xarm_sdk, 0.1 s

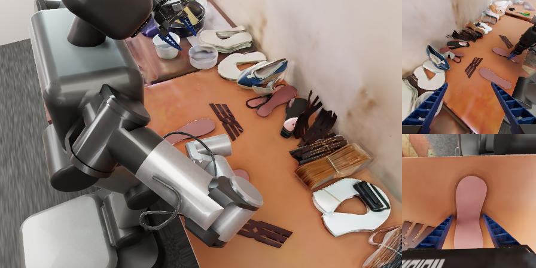R 222 -200 12, 1 0 -100, 2 100 0, 72. L 353 270 301, 43 -63 -65, -82 -57 1, 100. Camera 10 -591 958, 25 54 -80, 91 -42 0
right.set_servo_cartesian([221.5, -199.7, 12.4, -179.9, 0.7, 179.1])
right.set_gripper_position(609)
left.set_servo_cartesian([353.1, 269.7, 300.5, 179.6, -49.8, -54.7])
left.set_gripper_position(842)

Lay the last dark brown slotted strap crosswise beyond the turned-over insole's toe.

right.set_servo_cartesian([220.3, -200.3, 17.6, -180.0, 0.5, 179.0])
right.set_gripper_position(610)
left.set_servo_cartesian([353.2, 269.8, 300.5, 179.6, -49.8, -54.7])
left.set_gripper_position(850)
